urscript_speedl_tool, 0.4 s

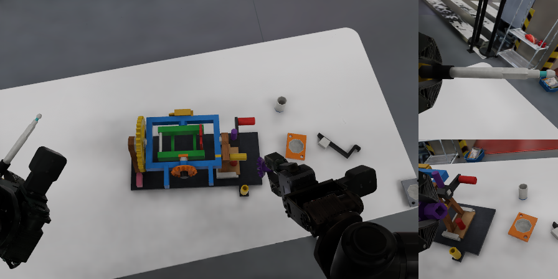R 128 893 284, -28 78 55, 21 61 -76, 22. L -436 855 262, -54 60 59, 66 74 -15, 19. Camera 1099, 0 93 37, 100 0 0

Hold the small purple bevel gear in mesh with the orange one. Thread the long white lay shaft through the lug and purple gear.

speedl(in_tool([-0.114, 0.016, 0.008, 0.05, -0.28, 0.15]), a=5) # right
rq_move(230) # right
speedl(in_tool([0.004, 0.039, -0.036, -0.13, 0.05, 0.32]), a=5) # left
rq_move(243) # left
